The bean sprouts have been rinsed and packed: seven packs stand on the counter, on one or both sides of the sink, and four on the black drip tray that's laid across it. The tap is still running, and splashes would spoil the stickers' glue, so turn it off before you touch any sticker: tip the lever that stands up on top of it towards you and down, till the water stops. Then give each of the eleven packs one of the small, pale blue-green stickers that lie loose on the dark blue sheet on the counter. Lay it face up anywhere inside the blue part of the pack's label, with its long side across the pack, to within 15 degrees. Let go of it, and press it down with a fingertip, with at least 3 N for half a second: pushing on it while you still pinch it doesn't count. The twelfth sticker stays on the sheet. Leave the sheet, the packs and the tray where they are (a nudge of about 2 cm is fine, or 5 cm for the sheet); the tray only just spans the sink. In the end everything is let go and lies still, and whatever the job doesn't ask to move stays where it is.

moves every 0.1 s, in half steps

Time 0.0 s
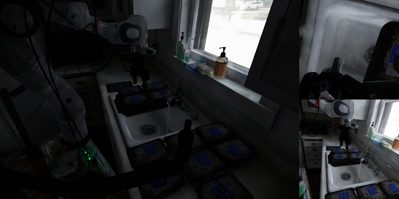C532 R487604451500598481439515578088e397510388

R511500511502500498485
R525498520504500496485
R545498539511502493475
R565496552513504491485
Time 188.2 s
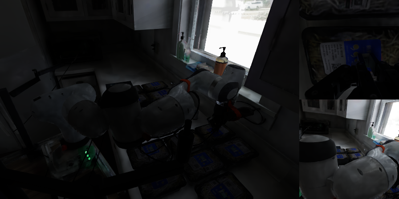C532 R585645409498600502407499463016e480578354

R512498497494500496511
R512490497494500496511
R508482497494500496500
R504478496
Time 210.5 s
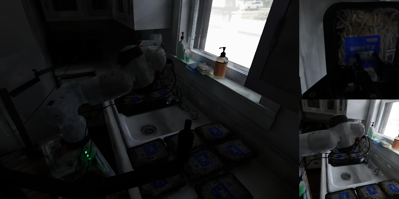C532 R510636532500600498539499408028e486565416

R501500510504502500512
R501492508
R506488506
R508484507
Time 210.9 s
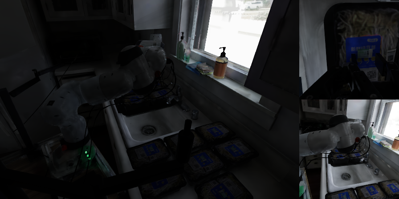C532 R510636532500600499539499408037e487565416

R510486507502502500463
R512490507502502500463
R510498507502502500468
R509504509502500500478
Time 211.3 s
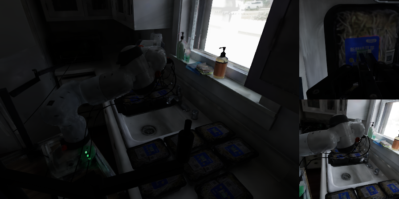C532 R511635532500600500538500408006e487565416

R507508509502500500489
R507512509
R507516509
R505520508
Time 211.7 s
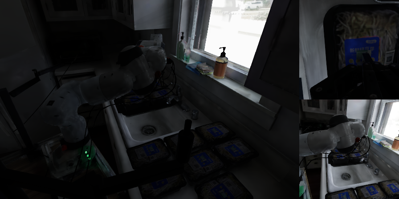C532 R511636532500600500538500408000e487565416

R505522510
R505522510
R503520510
R503520510
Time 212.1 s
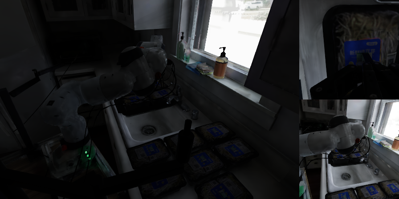C532 R511638532500600500538500408000e487566416

R501518510
R501520510
R501520510
R501520510
R501520510
R501520510
R501520508
R501520508
R501520508
R501520508
R496500504
R492480501
R474472506500510500500
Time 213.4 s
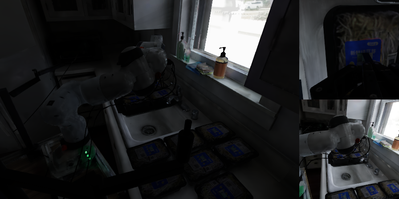C532 R511638533500600500538500408000e487566416

R455462511502522500500
R433460516502536502514
R419460519502546502509
R410466520502550502513
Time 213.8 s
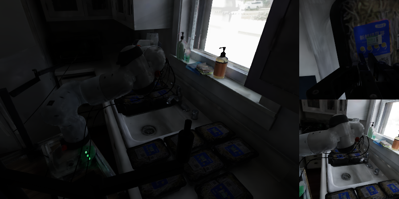C532 R502634536499600503522503402012e486564416

R406472520502554502505
R406478520502556502513
R407482518502556502508
R409486518502556502512
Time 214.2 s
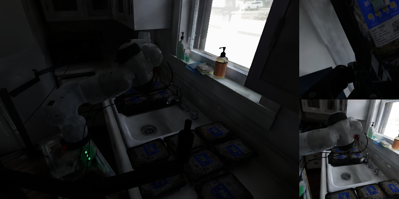C532 R488633540499600505494505400026e485562417

R409488518502556502507
R408494520500552502512
R408498520500546502507
R414500520500542502505
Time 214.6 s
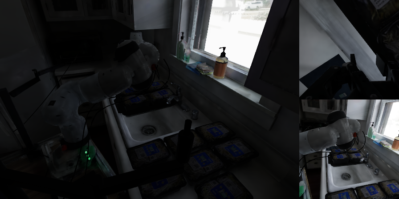C532 R473634544498600507470506405040e484560420

R416506520500540502500
R418510521500540502500
R422512521500540502500
R422516521498540500500
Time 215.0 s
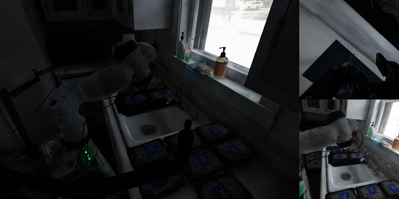C532 R459637547496600509452506413040e482560424

R422518521498540500500
R426518521500540500500e473478538
R426520523500540498500
R430524525500540498500
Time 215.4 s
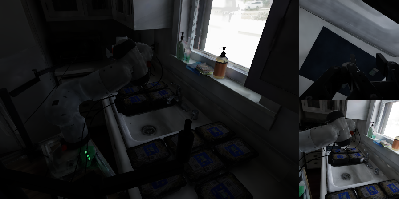C532 R446642550495599509436504423040e480560429

R434526526500538496500
R438530528502544496500
R440532528502550496500
R442536528502554498500
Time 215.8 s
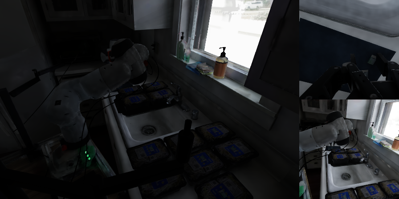C532 R435647553494599510422502437040e478561435

R446536526500552498500
R466524522500538496500
R475520520500534494500
R483518521500532494500
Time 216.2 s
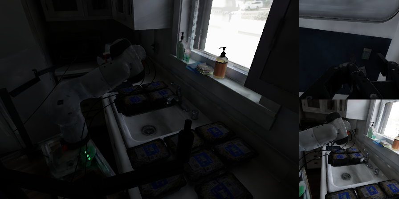C532 R425654555494599510410499457040e474563440

R487518521500532494500
R488516523500528494500
R497506522500520494500
R501504522502516494500
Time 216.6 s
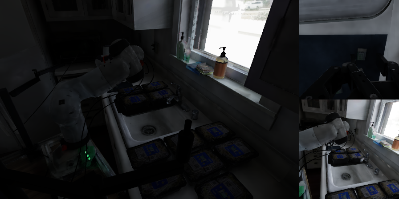C532 R421658556494599510405498468040e473563443

R505502522502512494500
R507506520503512492500
R505508520501510492500
R503508520500510494500
